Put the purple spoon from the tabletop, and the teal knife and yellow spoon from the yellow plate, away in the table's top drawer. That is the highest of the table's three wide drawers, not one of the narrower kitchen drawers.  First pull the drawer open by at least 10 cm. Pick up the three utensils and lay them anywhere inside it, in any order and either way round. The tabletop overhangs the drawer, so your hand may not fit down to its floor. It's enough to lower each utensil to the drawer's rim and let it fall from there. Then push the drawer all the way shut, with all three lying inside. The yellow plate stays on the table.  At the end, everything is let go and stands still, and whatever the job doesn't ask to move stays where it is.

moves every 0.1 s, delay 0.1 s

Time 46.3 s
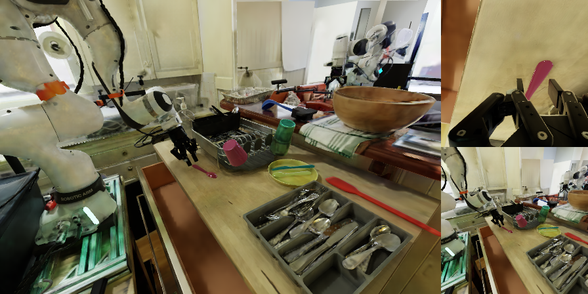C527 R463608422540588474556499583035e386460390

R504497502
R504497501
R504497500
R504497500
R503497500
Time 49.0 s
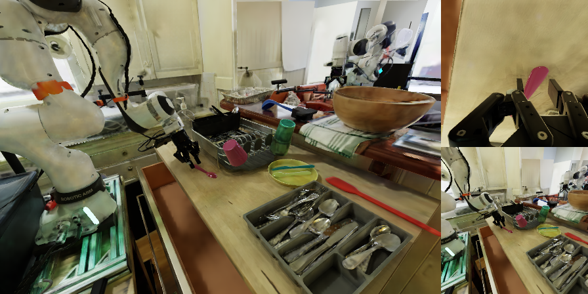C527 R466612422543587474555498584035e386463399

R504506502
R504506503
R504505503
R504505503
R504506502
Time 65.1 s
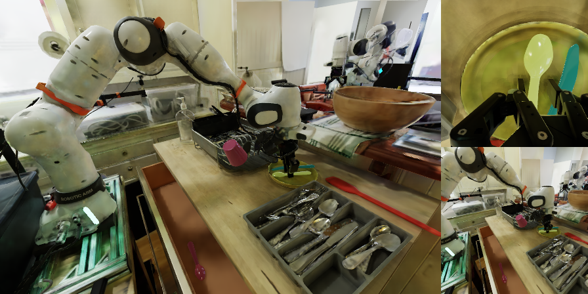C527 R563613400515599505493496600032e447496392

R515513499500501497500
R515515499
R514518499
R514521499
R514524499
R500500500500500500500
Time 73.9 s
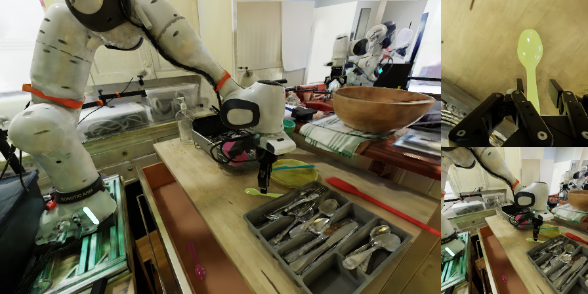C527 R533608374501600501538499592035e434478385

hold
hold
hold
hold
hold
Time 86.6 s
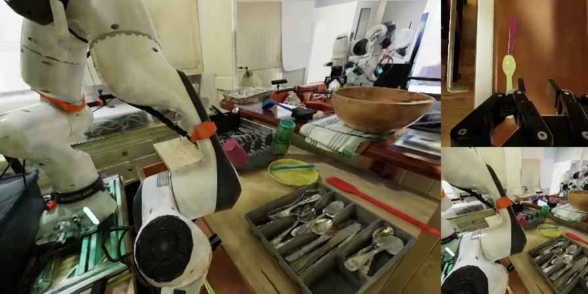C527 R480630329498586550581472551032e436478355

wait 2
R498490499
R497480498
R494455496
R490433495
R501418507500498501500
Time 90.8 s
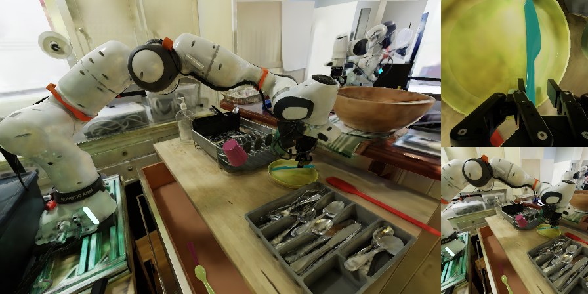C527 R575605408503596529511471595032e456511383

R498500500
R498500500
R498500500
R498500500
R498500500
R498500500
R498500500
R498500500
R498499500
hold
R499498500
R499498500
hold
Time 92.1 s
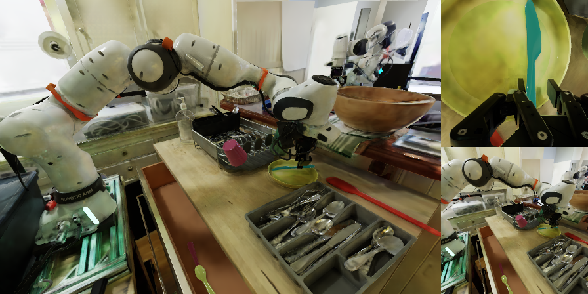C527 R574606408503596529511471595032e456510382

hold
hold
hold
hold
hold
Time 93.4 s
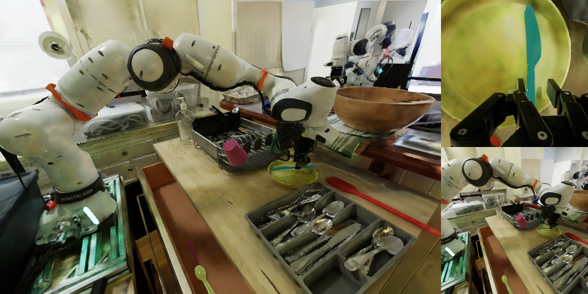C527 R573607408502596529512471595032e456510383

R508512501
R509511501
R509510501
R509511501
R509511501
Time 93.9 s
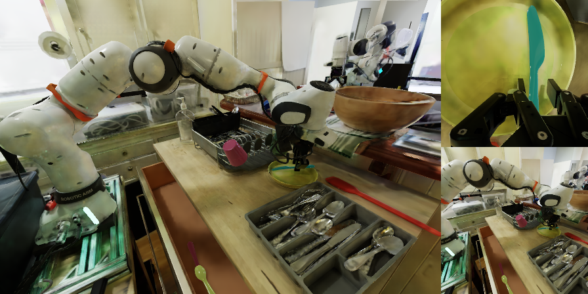C527 R572610409501596529512471595032e457511383

R509512501
R510512501
R510512501
R510512501
R510512501
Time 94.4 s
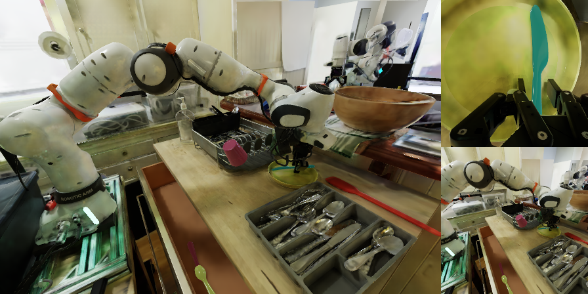C527 R572612409501596529512471595032e457512383

R510514501
R510517501
R510520501
R510523501
R500500500500500500500
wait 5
R500501500500500500468
R500501500500500500468
R500502500500500500470
R500501500500500500480
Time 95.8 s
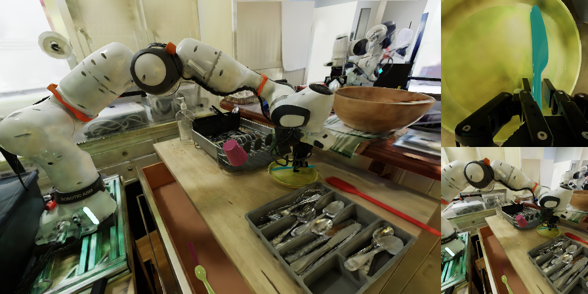C527 R572612409501596529512471595016e457512383

R501501500500500500488
R501502500500500500488
R500491495500500500488
R499480490
R496459482
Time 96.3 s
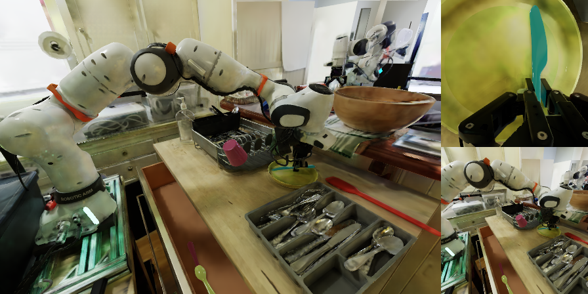C527 R572612408501596528512472595012e457511383

R493441475
R491449480
R490466488
R490485495
R492499499
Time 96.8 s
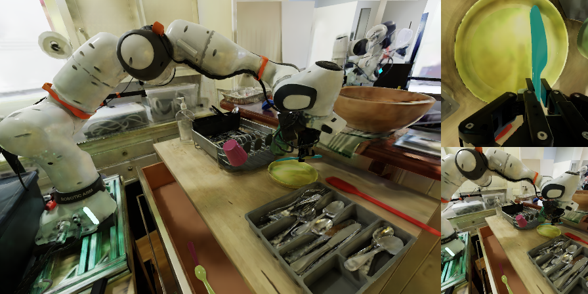C527 R573596401503596528512472595012e454504381

R494503500
R496502500
R497500501
R499498500
R500498499
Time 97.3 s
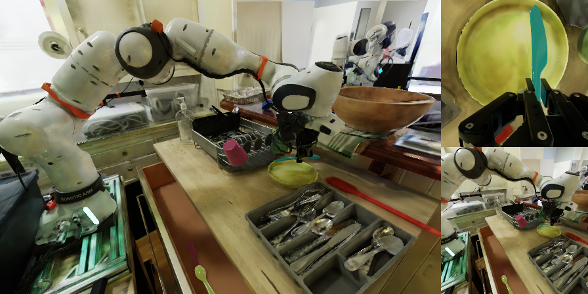C527 R571597402501596528512472595012e454503381

R500498498
R501498498
R501498499
hold
hold
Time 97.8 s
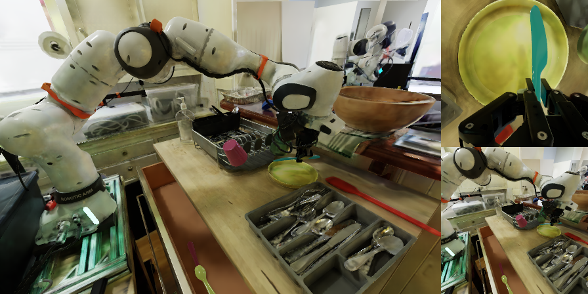C527 R571596401501596528511472595012e453502380

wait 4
R493500494500502500490
R485500488501504501490
R465499472501509502490
R448497459502514502490
R432495449502518502490
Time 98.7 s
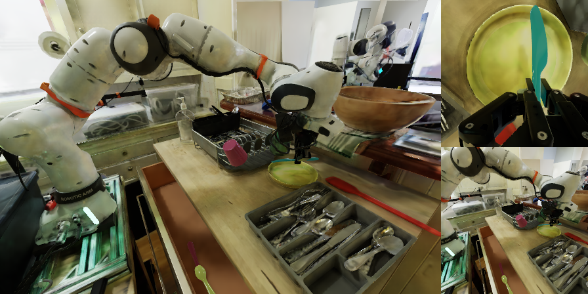C527 R566597395500596528516472595012e450496379

R419493445503520502490
R411493446504521502490
R407494448504522502490
R405496451504522501490
R405498453504522501490
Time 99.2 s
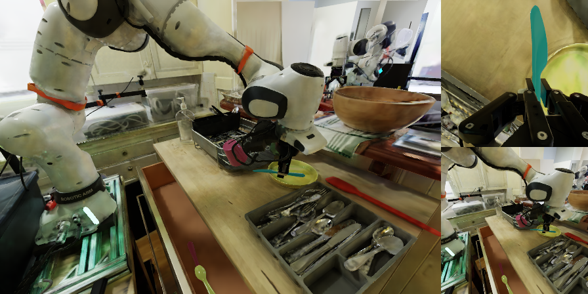C527 R544596375501596529536472589012e437479374

R404500456504523501490
R405501458504523501490
R405503461504523501490
R406504464504524501490
R406505466504524501490
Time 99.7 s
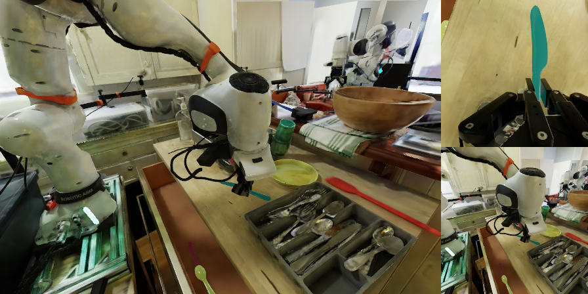C527 R512598357503595531557473578012e419465367

R406506467503524501490
R408514468503525501490
R411521469502526501490
R430535478502520500490
R450546486501514499490
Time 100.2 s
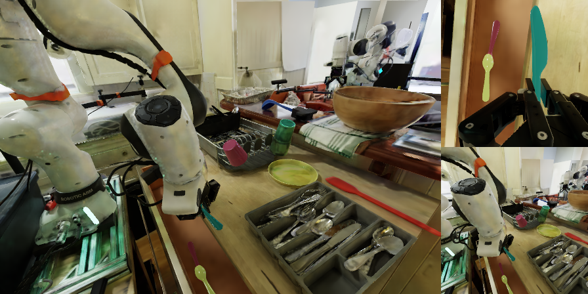C527 R478605342508594533578473557012e404459360

R475555495500508499490
R489563495498505500490
R498563493496503501490
R502561490495502502490
R504549487495502502490
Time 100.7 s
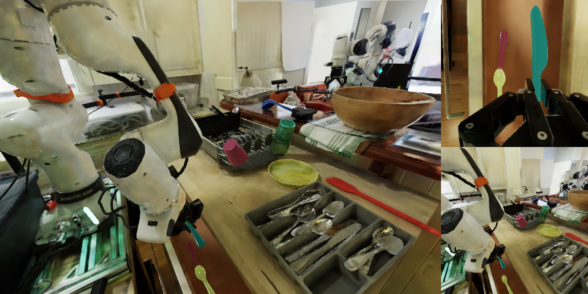C527 R472620345513592537580469552012e413463361

R503538484495502502490
R502524484496503501490e525515498
R501513484496503500490e513508495
R500506485497504499520
R499504484496504498520
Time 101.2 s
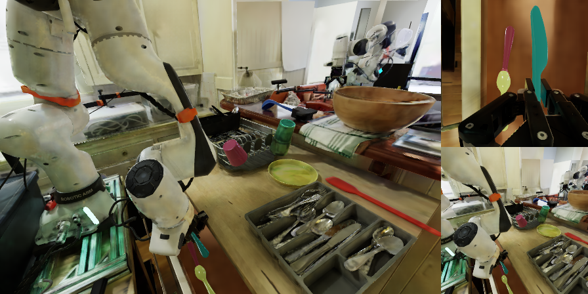C527 R473631345509593535580472553012e427470364

R498503485496504499520
R497503486496503499512
R497503490497503499500
R497503494
R496502497
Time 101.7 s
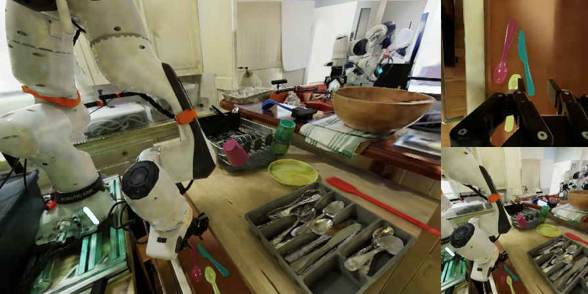C527 R474631342512594533581472551032e427470363

R496502499
R497500500
hold
hold
hold
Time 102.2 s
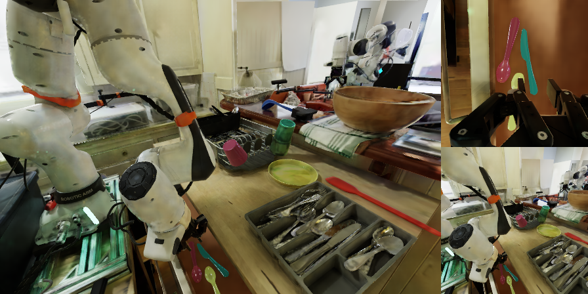C527 R473632341512594532581472551032e427470362

hold
R499491499502499500500
R497484497503499500500
R492464491508497501500
R487444486512497501500
R476441472517497501500
R466444461520497500500
R455465450521497501500
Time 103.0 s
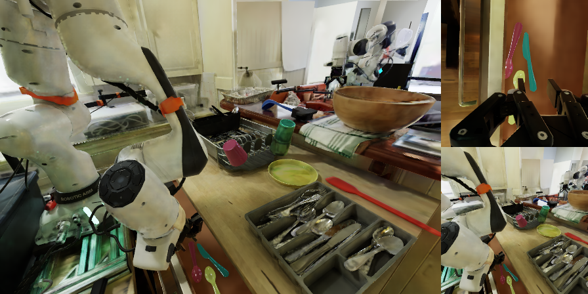C527 R468619333509590543578467553032e420466356

R451484442521496502500
R458513449517495502500
R465537457514494504500
R478556477509494506500
R491567493506495506500
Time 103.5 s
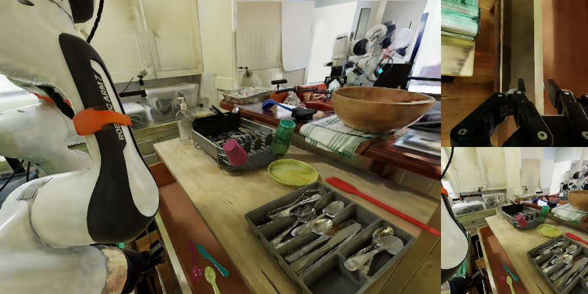C527 R454617316511581558576456547032e420469346

R500564504504496505500
R504556506503496504500
R504541502502498503500
R504529497
R503516494
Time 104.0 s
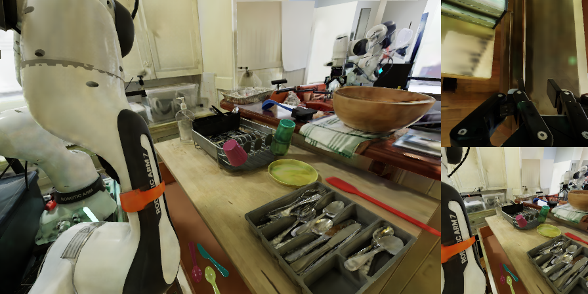C527 R452638318505578562576457548032e437484340

R503508493
R503503493
R503502494
R503501495
R502502497
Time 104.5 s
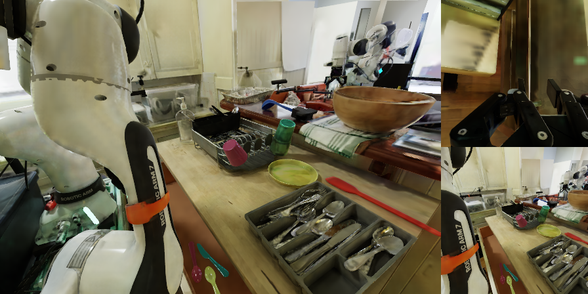C527 R452640317505578562576457548032e439486339

R501502498
hold
hold
hold
R500498502
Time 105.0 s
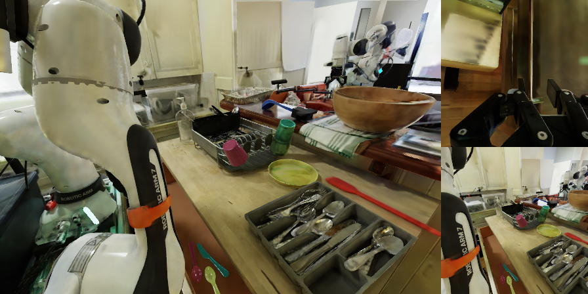C527 R453641316504579562576457549032e439487338

R501497502
R500497501
R500498501
R500498500
hold
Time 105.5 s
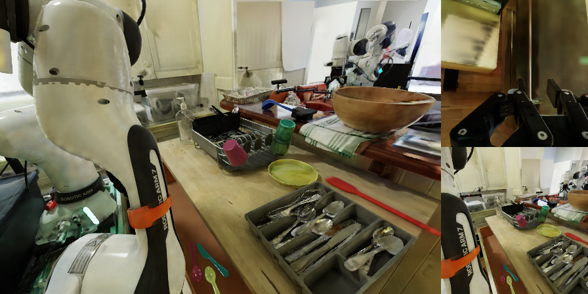C527 R453640317504578562577457548032e440488338

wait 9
R499502503
R499505505
R500512511
R500520517
R500524519
R500527517
R498525511
R499522508
R500517506497500498500
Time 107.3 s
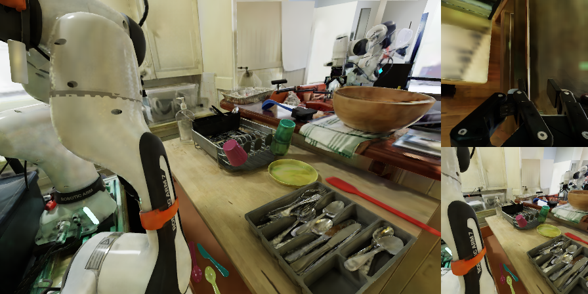C527 R453645322503577564577458547032e442490338

R501514504497500498500
R502512503498500498468
R502512503498499498468
R501511503498499498470
R501510502498500498480
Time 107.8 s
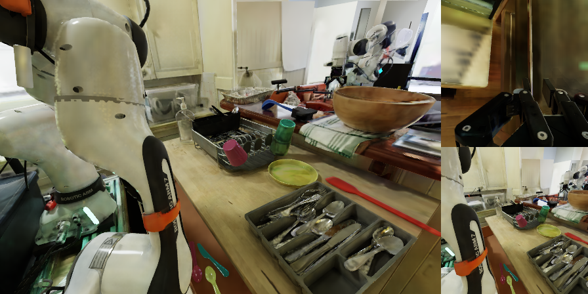C527 R453646322503577563577458548011e442490338

R507508506498500498490
R511508508498500499494
R521507514500500497493
R531507520501500496493
R541507527503499492494
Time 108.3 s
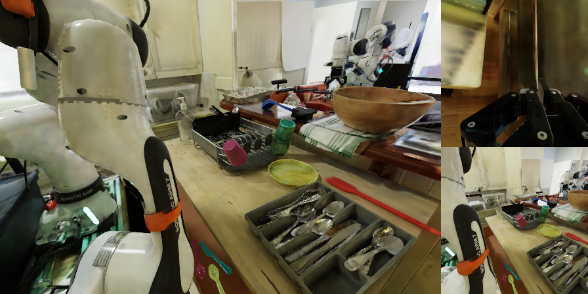C527 R456646324506577564576456547007e443491339

R548507531505499490493
R550507532507499487494
R549506532509499484494
R544506528511499483494
R538505525511499483493
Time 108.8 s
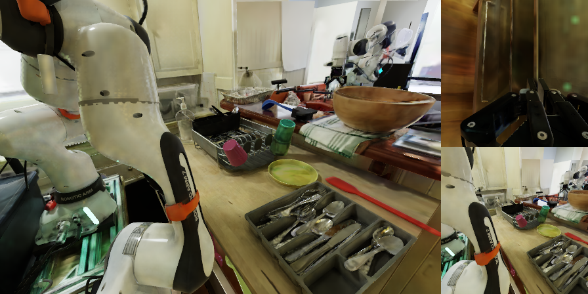C527 R473646335516571569569442544007e444492339

R531505520511499485494
R526505517510499487494
R523505515508499489494
R522505515507500490493
R521505514506500491494
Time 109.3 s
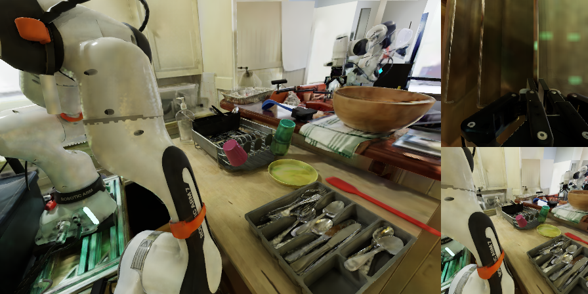C527 R482646341526560575559428537007e445496335

R520505514506499491493
R518505512505499493493
R516505511504499495493
R515505510503499496493
R514505510502500497493
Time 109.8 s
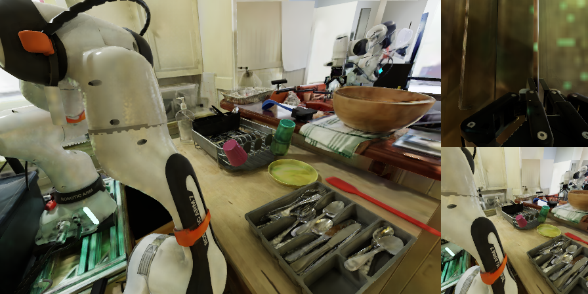C527 R487646344530556578554423534007e445499334

R514505510502500497493
R517505511502500497493
R520505513502500497493
R522505515502500497493
R525505516502500497493
R528505518502500497493
R528505518502500497493
R528505518502500497493
R528505518502500497493
R528505518502500497493
R528505518502500497493
R528505518502500497493
R528505518502500497493
R528505518502500497493
R517504511502500497523
R505502504502500497523
R505502504502500497523
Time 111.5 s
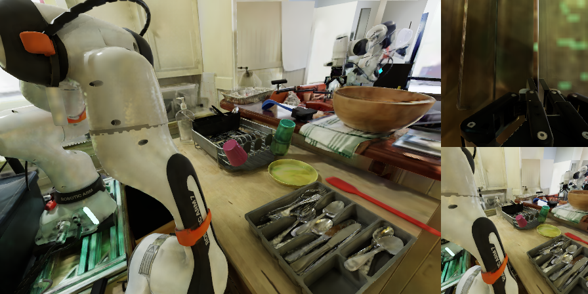C527 R488646344530555578554423534012e446499334

R500503502502499498514
R497502497502500499505
R496500493
R492495485
R489489478
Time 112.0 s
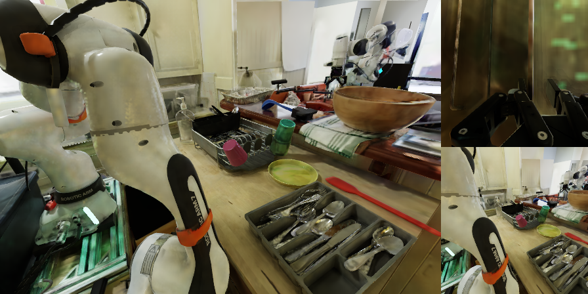C527 R489645344532554578553421533030e445498333

R485478472500499501500
R482467468498499502500
R483455472496500505520
R484446479495501508520
R485446488495501509518
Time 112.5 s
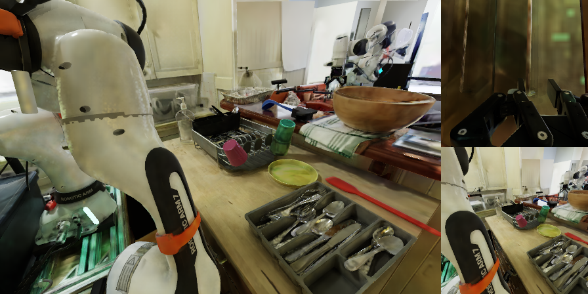C527 R486636332532556576554423534041e441493333

R485450495494501509509
R486463500494501508500
R486475503495501507500
R487487504497500506500
R487495504498499506500
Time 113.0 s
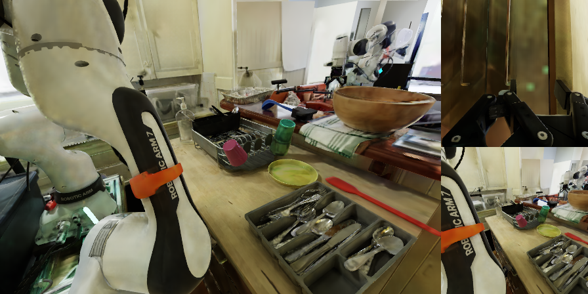C527 R485622329531561572558427537050e433481337

R488499503498499505500
R490501502498499505500
R491501502498499504500
R491500502498499504500
R493499502499499503500
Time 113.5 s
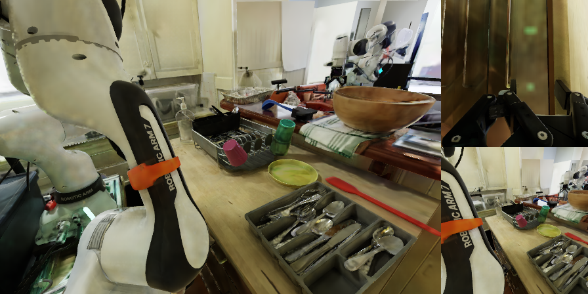C527 R484622330530562572559429537050e432480338

R495499502
R498499501
hold
hold
hold
